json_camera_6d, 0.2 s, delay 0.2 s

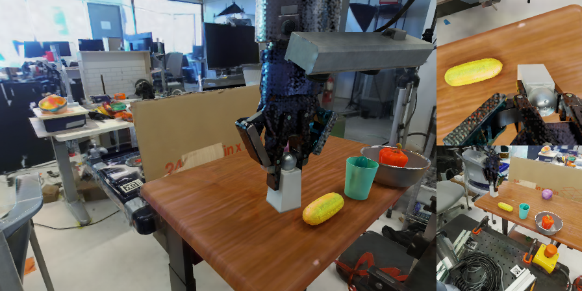R 90 43 343, 3 93 36, -92 17 -36, 30. Camera 253, -1 -94 -35
{"arm": {"position": [0.090, 0.043, 0.343], "rotation": [0.399, 0.316, -0.861, -0.917, 0.165, -0.364], "gripper": 0.030}}

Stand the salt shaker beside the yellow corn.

{"arm": {"position": [0.083, 0.074, 0.331], "rotation": [0.393, 0.312, -0.865, -0.919, 0.151, -0.363], "gripper": 0.000}}
